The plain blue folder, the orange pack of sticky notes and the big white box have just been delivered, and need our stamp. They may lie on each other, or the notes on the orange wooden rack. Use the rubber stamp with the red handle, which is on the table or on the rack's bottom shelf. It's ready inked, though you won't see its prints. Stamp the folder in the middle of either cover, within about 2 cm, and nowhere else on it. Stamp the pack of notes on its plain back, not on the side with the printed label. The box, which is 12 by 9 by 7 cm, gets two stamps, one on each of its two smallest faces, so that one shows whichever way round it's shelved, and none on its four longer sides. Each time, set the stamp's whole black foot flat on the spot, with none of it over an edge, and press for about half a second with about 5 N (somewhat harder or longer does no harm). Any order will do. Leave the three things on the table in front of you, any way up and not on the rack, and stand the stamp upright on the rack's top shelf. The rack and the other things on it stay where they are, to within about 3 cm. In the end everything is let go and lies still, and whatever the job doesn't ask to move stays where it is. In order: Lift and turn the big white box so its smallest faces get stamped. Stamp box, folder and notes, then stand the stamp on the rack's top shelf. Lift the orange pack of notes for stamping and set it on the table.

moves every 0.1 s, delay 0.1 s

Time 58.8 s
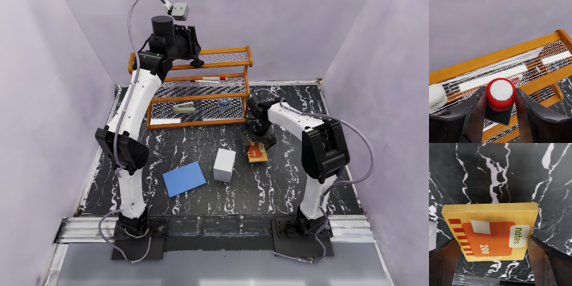C560 R541702362494600506599505513080 L480619426538523590592487464035

R504517490492495493490 L494495522510497504490
R503513491495495495490 L495496518508497502490
R503509493497495496490 L496495515507498501490
R503510492497495496490 L496493513506498501490
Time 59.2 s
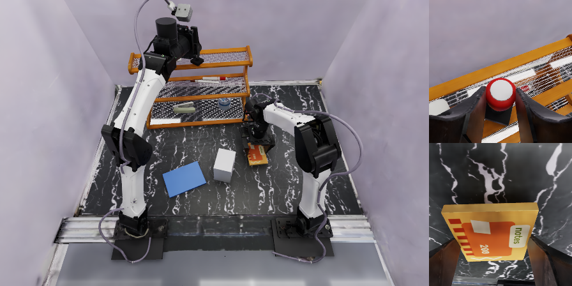C560 R542706362496600502599503514080 L480622431537520591593491464035

R503512490497496496490 L496493511505498501490
R504513489496496495490 L496495509505498501490
R504512489496496495490 L495499508504498501490
R504512490497496496490 L495500507504498500490
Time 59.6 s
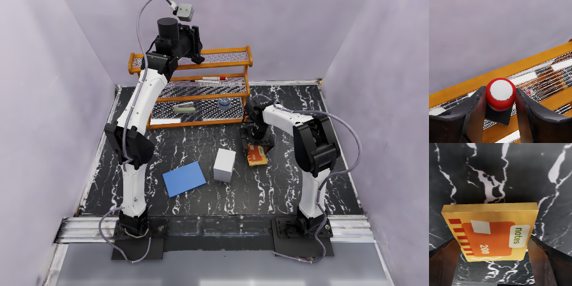C560 R542709362497600502599503514080 L480621433537518591593492464035

R504511489497496496490 L495503507503498501490
R504508489497496496490 L495505506
R503504490497496496490 L494501504
R503503490497496496490 L494502504
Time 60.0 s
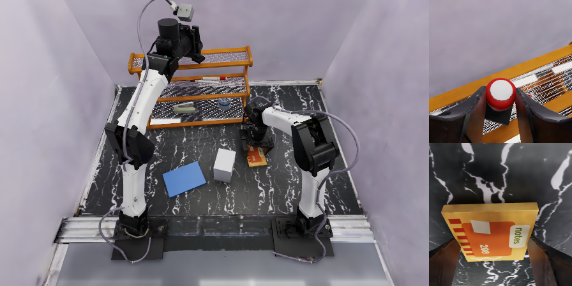C560 R542711362496600503599503514080 L481621434537516591593492464035

R504502489496496496490 L494502503
R504502489496496496490 L494502503
R504502489496496496490 L494501503
R504502491496497496490 L496500501
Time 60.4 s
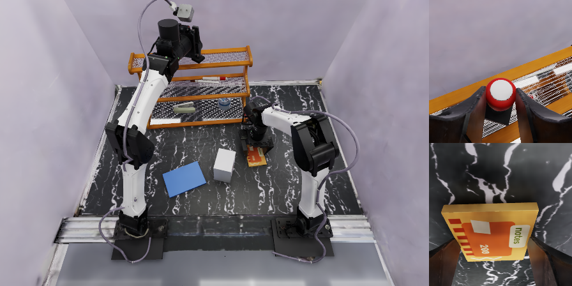C560 R541712362497600502599502516080 L480622435536516592593493465035

R504501492497499497490 L497499499
R503501495 L498499498
R502499498 L499500498
L500500498
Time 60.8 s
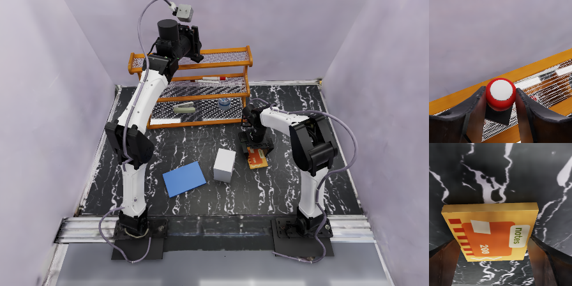C560 R542712359500600499598500518080 L479622435535515592594494465035

L499500497
L499500497
L500500497
L500500497
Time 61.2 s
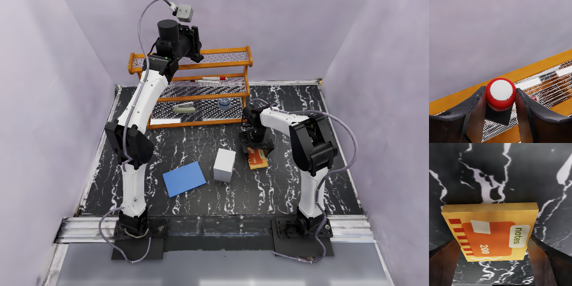C560 R542712359501600499598500518080 L479622435535515592594494465035

L500500498
L500500498
L500500498
hold
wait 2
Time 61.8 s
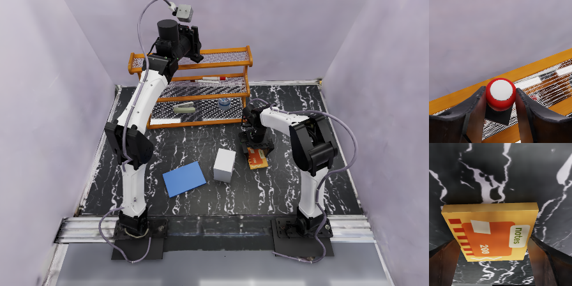C560 R542712359501600499598500518080 L479622435535516592594494466035

hold
hold
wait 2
R499499501500500501514 L500500500500500499534
R499499501500500501512 L501500500500500499534
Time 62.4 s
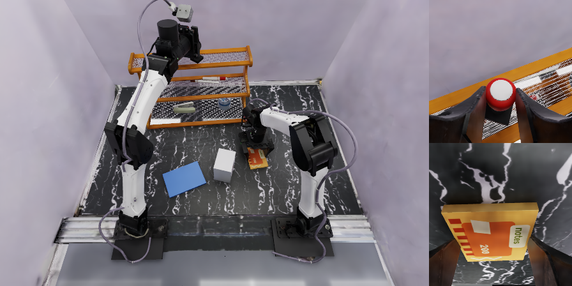C560 R542712359501600499598500518080 L479622435535516592594494466035

R499499501500500501512 L501500500500500499532
L501496501
L501494502
L501493502
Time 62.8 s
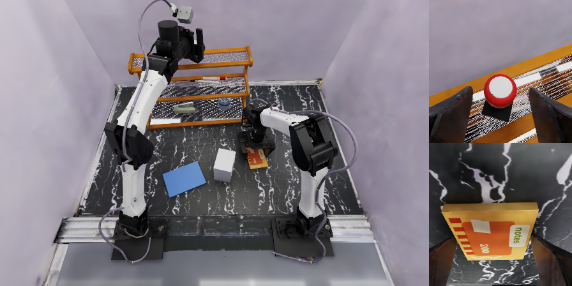C560 R542712359501600499598500518090 L479624434535518592594494466067

L501493502
L501494502
L501494501
R499492501 L501496501
R499484501
R499474501 L497497492
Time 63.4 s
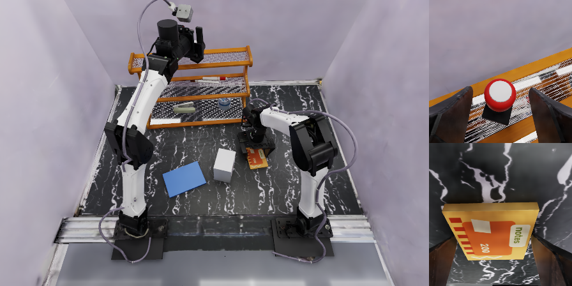C560 R542712359500600499598500518090 L479622435535515592594494466067

R499467501 L495495485
R500472500 L492492478
R501479498 L491483476
R502488496 L491481478
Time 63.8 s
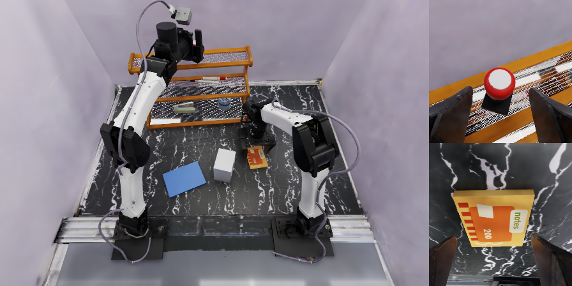C560 R542705360500600500598500518090 L478622430535517592594493466067

R502493497 L494487486
R501494499 L495495490
R500494500 L496502493
R500494500 L496507493497500501500
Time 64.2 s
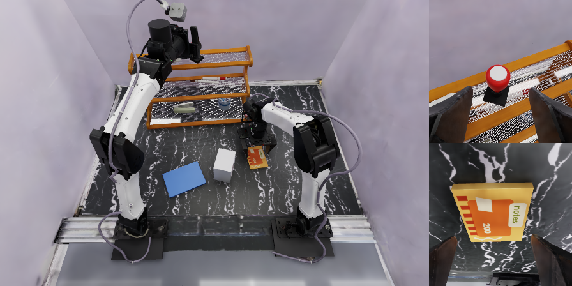C560 R542705359501600498598500518090 L476617425535514593594494466067

R499494501 L495502492
R499496502 L495498491
R499498501 L495498490
L496500491
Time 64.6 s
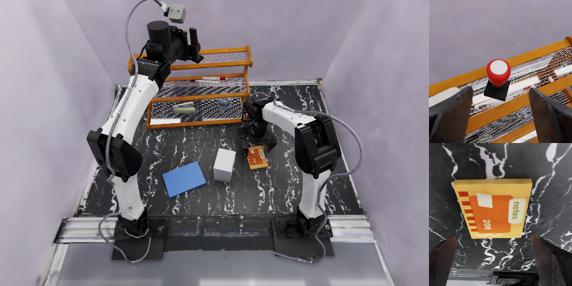C560 R542703360500600500598500518090 L475615423535514593594494466067

L497503494
L498506497
L498508499497500501500
L498509499497500501500
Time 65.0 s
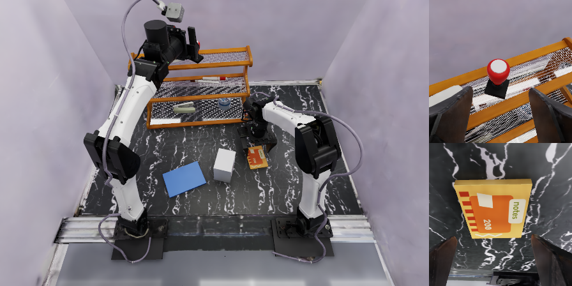C560 R542703360500600500598500518090 L475614422535513593594494466067

L498508499497500501500
L498509499497500501500
L499506499
L499506499
L500504499
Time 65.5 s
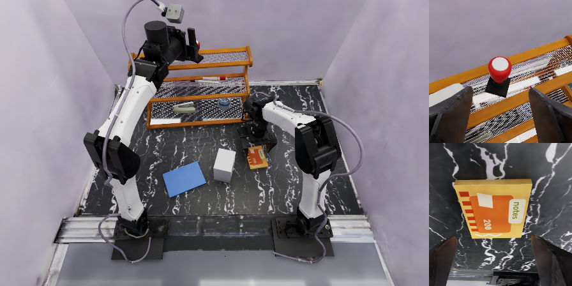C560 R542703360500600500598500518090 L474616422534515593594493466067

L500503499
hold
hold
hold
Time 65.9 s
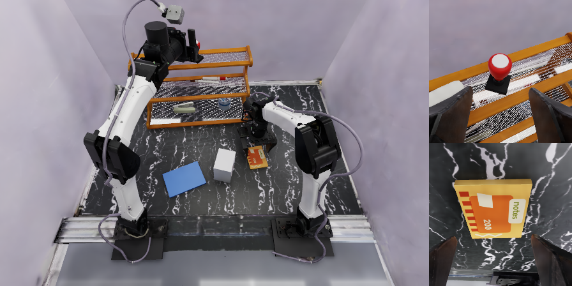C560 R542703360500600500598500518090 L474616422534516593594493466067

hold
hold
hold
hold
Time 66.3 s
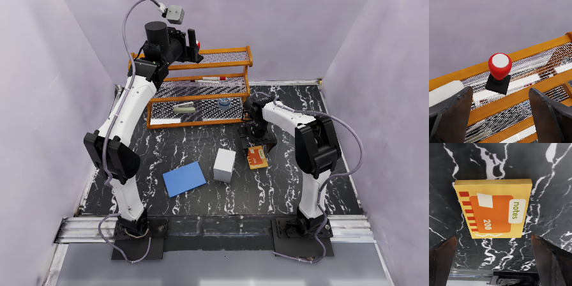C560 R542703360500600500598500518090 L474617422534516593594493466067

hold
hold
hold
hold
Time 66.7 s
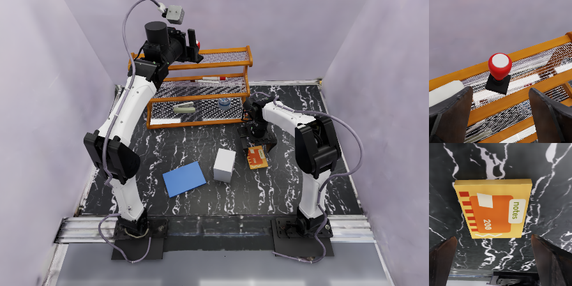C560 R542703360500600500598500518090 L474617422534516593594493466067

hold
hold
hold
hold
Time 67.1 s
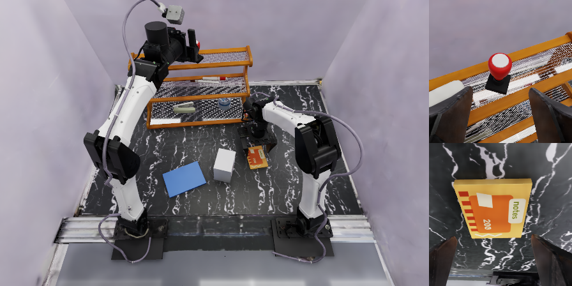C560 R542703359500600499598500518090 L474617422534516593594493466067

done
